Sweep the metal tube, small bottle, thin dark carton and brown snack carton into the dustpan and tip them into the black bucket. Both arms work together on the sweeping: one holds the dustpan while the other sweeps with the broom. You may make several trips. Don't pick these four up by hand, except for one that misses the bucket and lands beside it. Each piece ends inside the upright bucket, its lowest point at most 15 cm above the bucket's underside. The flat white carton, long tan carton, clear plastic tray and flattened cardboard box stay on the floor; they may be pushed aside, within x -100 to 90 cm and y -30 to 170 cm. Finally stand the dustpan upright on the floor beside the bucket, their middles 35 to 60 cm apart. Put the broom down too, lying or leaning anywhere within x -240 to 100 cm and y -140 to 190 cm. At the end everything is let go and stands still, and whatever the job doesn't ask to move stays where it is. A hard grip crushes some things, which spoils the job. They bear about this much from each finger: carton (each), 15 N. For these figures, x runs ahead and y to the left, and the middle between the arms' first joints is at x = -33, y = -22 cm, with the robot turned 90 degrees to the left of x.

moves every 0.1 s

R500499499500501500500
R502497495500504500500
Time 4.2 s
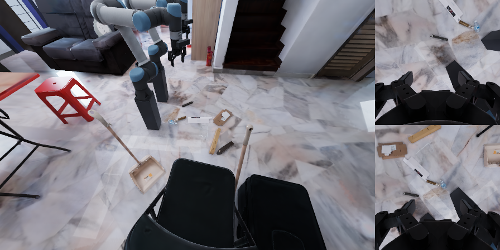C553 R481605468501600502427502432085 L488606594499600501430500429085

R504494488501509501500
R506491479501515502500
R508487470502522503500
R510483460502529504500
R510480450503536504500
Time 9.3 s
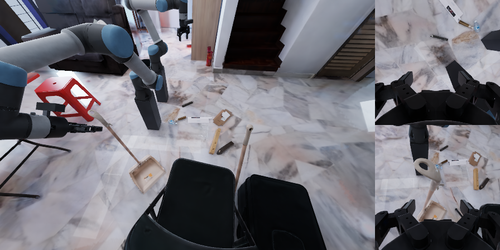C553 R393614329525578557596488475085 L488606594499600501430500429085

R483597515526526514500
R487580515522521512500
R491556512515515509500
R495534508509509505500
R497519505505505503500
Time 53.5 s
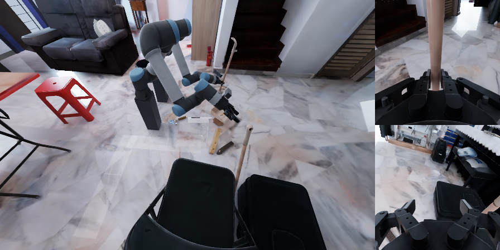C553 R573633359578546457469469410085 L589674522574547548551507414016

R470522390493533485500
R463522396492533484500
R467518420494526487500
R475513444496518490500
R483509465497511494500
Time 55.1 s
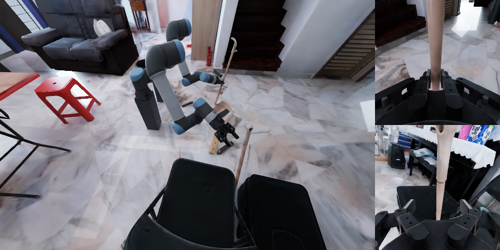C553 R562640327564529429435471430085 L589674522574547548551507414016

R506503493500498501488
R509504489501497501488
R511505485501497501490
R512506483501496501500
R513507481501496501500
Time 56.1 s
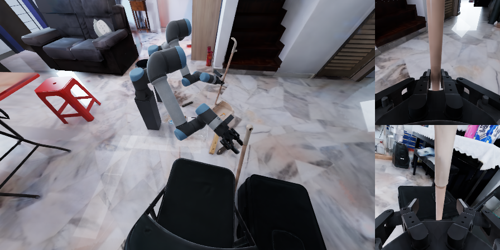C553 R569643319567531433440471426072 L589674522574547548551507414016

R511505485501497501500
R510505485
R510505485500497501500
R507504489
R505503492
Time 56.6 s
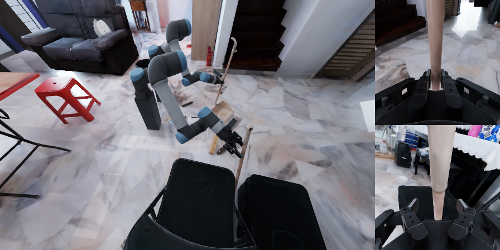C553 R572644314569532435442470424072 L589674522574547548551507414016

R503503495500499501460
R501502497500500500460
R500501499500500500460
R500501499
R500501500500500500460
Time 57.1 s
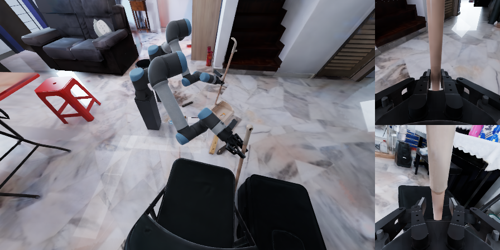C553 R572644313569532435442470424039 L589674522574547548551507414016

R500500500500500500460
R500500500500500500467
R500500500500500500467
R500500500500500500478
R500500500500500500482
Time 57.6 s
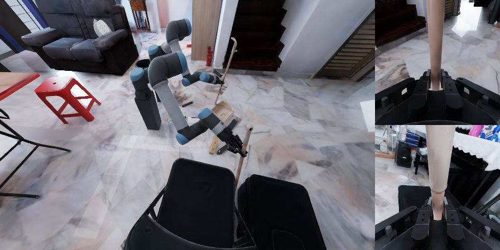C553 R572644313569532435442470424018 L589674522574547548551507414016

R500500500500500500482
R500500500500500500482
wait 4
R503497500501500501490
R506494499
R514488498502499503490
R521481497502498504490
R528474497503497506490
R533467497503497506490
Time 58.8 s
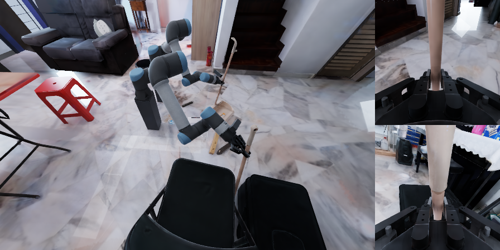C553 R576642312568536437444470423018 L589674522574547548551507414016

R537463497503496507490
R538460497503496507490
R539456501503496507490
R540453504502497506490
R540447513502497505490
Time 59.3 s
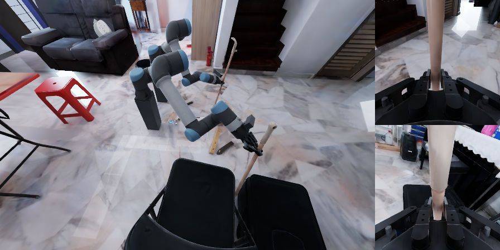C553 R587633311567544441449469419018 L589674522574547548551507414016

R541441521501498504490
R541435529501498504490
R541431534501499503490
R531443529
R526444529500497502490
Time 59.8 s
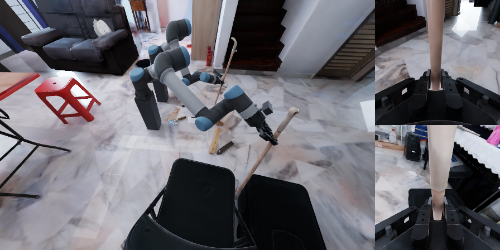C553 R598618318566548443452469418018 L589674522574547548551507414016

R521444529500495502490
R510444528500489502490
R501444527499484502490
R490446526499479501490
R481449524499475501490
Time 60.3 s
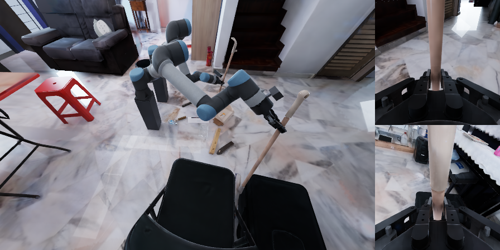C553 R601605325571550451463468413018 L589674522574547548551507414016

R475452522499473501490
R471453521499472502490
R469454521499471502490
R468455521499471502490
R468455520500471501490
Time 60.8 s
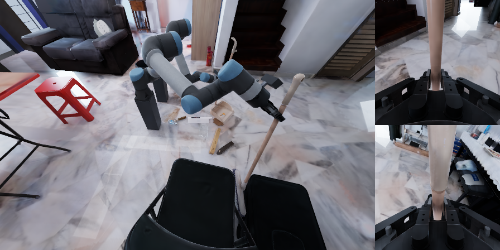C553 R593593331581552474490467406018 L589674522574547548551507414016

R468455520500470501490
R467455520500470501490
R467454520499470501490
R467453520499471501490
R467452520499471501490
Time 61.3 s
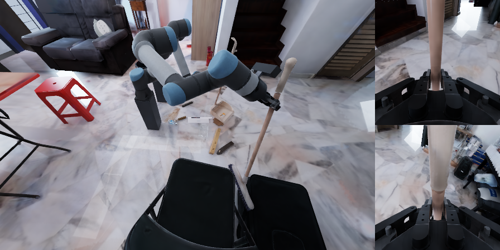C553 R584582336584554500520468407018 L589674522574547548551507414016

R469454520499472501490
R470455519499474500490
R475461516499479500490
R480467513499483500490
R486475510499489499490
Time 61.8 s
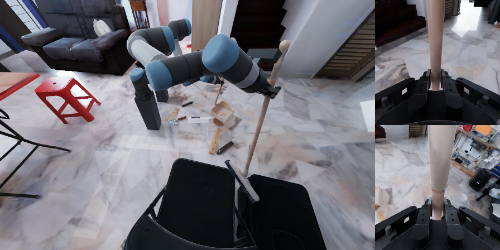C553 R576572340581555521543469415018 L589674522574547548551507414016

R492483507499494499490
R496490504499497499490
R498494502
R499494502
R499494502
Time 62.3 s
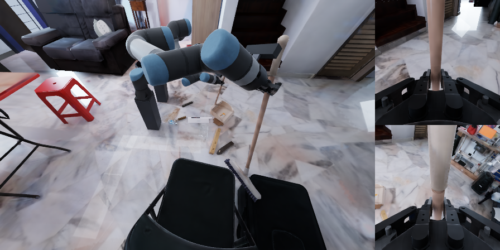C553 R574570341580555524546468417018 L589674522574547548551507414016

R499494502
R499495501
R499496501
R499498501
R500499500
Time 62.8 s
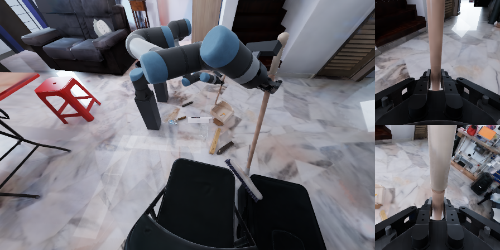C553 R574568342580555523546467417018 L589674522574547548551507414016

hold
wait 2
L502501498500500501490
L507504492500502503490
L516508482499504505490
L526514470499507507490
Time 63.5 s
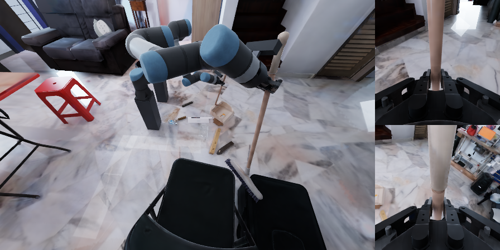C553 R574568342580555523546467418018 L590675520574549546550507413016

L537520459499511510490
L547524448498515512490
R500502500 L555527438498520512490
L562527430497524512490
L566526425497528511490
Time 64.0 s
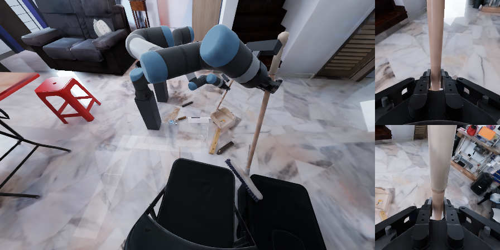C553 R574568342580555523546467417018 L604682504574558533534510406016

L569522422498532509490
L569518422498535507490
L567512425499537503490
L563506429500539500490
L558500435501539496490
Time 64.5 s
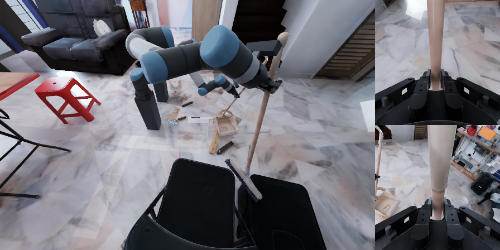C553 R574568342580555523546467417018 L625687481577564504498510400016

L551494442502539492490
L544489451502537489490
L536486459503534487490
L528484467503531487490
L521484475503526487490
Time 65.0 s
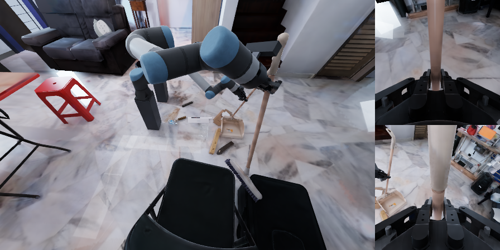C553 R574569342580555523546468417018 L638684466579557476462514408016

L515486482503521489490
L510489488502515491490
L506493493501510494490
L503497497501505496490
L502499499500503498490
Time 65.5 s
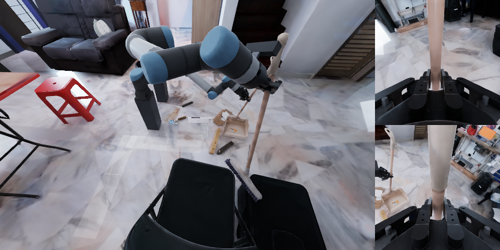C553 R574569342580555523546468417018 L641680462579551465450520415016

hold
hold
hold
hold
hold
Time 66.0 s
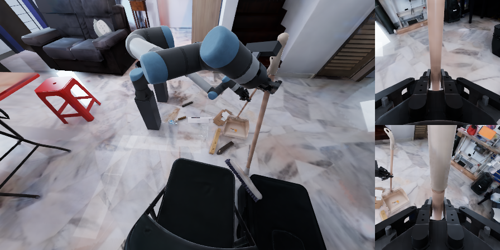C553 R574569342580555523546468417018 L641680462579550464449520416016

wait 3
R500507504501499501490
R499526515503497502490
R497552532506494504490
R494577551508492506490
R490593567510490507490
R486595573510490508490
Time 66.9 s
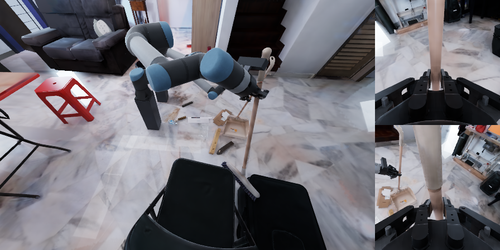C553 R573584351577556531552474419019 L641681462579550464450520416016

R486583565509491507490
R488560548507494505490
R492539531505496504482
R495522518503498502487
R498512510502499501493
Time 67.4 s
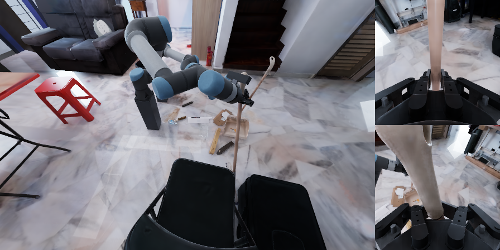C553 R569600364572558539558481421000 L641681462579550465450520416016

R499506506
R500503504
R501502503
hold
hold
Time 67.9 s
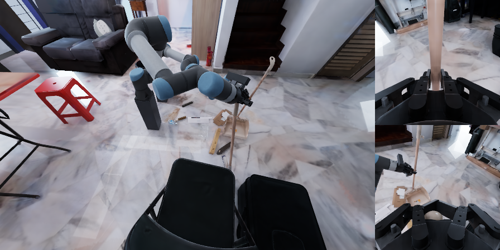C553 R569602366571558540559482421000 L641681462579550465450520416016

hold
hold
hold
hold
hold
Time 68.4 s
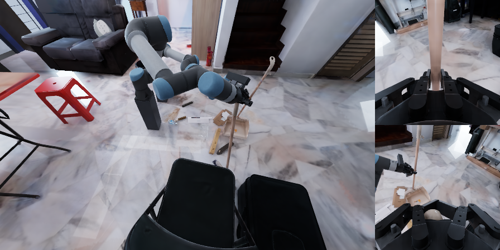C553 R569602366571558540559482421000 L641681462579550464450520416016

R500510504498498499500
R499535518494493497500
R497566538490486493500
R492593559486481490500
R488602572485478489500
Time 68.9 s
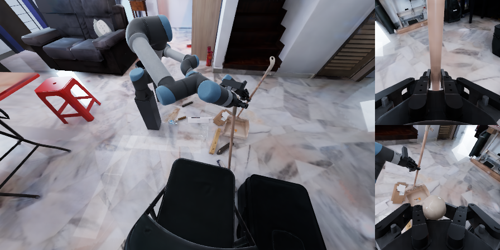C553 R569613372570557542564475427000 L641680462579550464450520416016

R488581560488482491500
R500500500500500500500
R500500500
R502485491502503501500
R502484490502503502500
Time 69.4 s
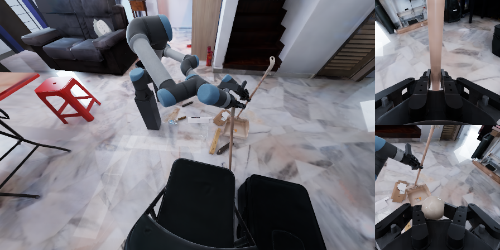C553 R569616374570557543565473429000 L641680462579550464450520416016

R500490493502502501500
R499495495
R499499496
R499500497
R499501497
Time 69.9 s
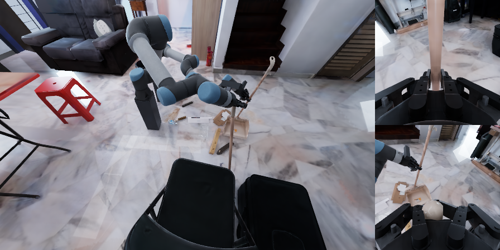C553 R569613373570557543564475428000 L641681462579550464450520416016

R499501498
R499502499
hold
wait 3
R500501501499498501500
R499501501499496501500
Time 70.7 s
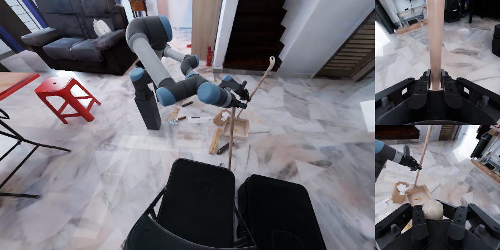C553 R569614372570557543565475428000 L641681462579550464450520416016

R498502502498491502500
R497501502497487503500
R497501502496483504500
R497501502495481504500
R497500502496483504500
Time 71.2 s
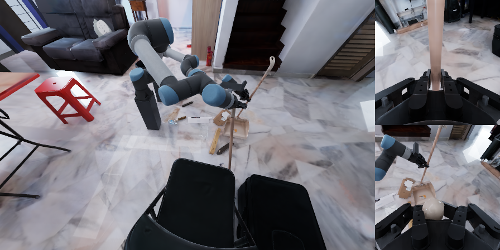C553 R568615372562561550574475438000 L641681462579550464450520416016

R497500503496483504500
R497500503496484504500
R497500503496485503500
R497500502496484503500
R497500502496484503500
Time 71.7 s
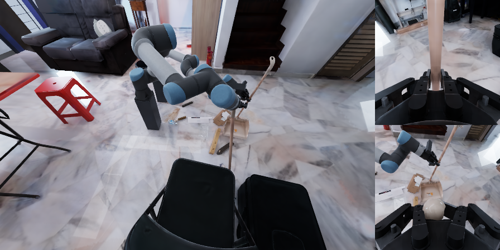C553 R566615372551565556584476452000 L641681462579550464450520416016

R497501502497484503500
R497501502497484504500
R497501502496484504500
R497500501496485504500
R497500501497486503500
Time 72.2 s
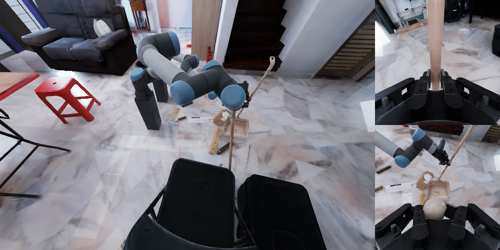C553 R565616372539569561592478467000 L641680462579550464450520416016

R497500501497487503500
R498500501498491502500
R499499502498494501500
R501499502499496501540
R501499502499498500540
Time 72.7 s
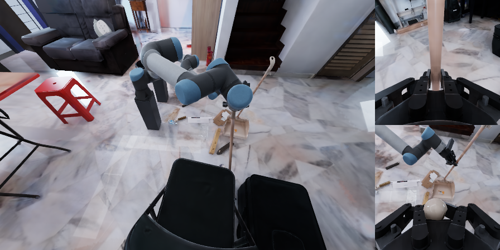C553 R564616372532571563595479476000 L641680462579550464450520416016

R502499502500499500540
R502499502500499500540
R501499501500500500538
R501499501500500500524
R500500500500500500511
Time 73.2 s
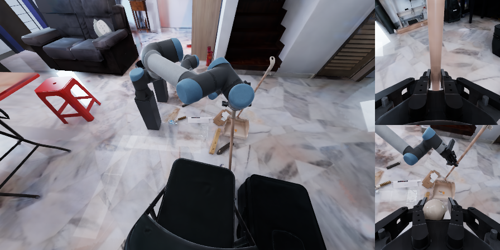C553 R565616373531571563595479477044 L641680462579550464450520416016

R500500500500500500511
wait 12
R500501499
R500502499
R500503498
R500503498
R500504497
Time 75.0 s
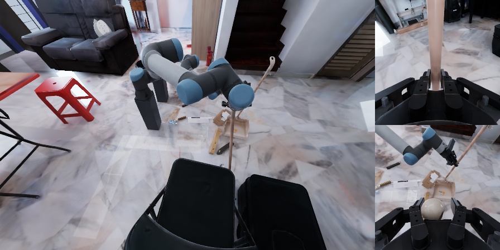C553 R565616373531571564595479477051 L641680462579550464450520416016

R500504497
R500504497499501500500
R500503497
R500503497
R499502497
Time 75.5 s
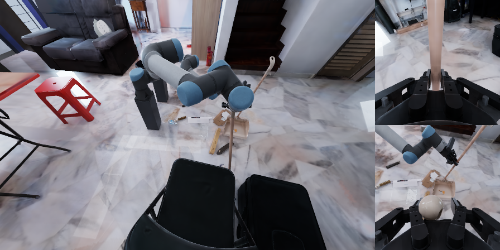C553 R565618372531571563595479477051 L641680462579550464450520416016

R499501497
R499501497
R499502497
R499503497
R499503497
R499504497
R499505497
R499505497
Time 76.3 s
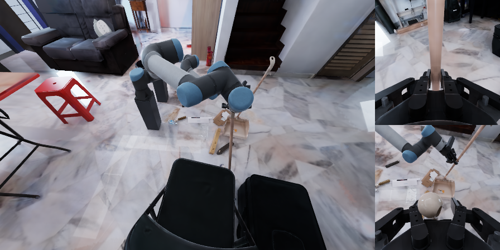C553 R565618371531571563595479477051 L641680462579550464450520416016

R499506497499500500500
R499506496
R499506496
R499506497
R499506497
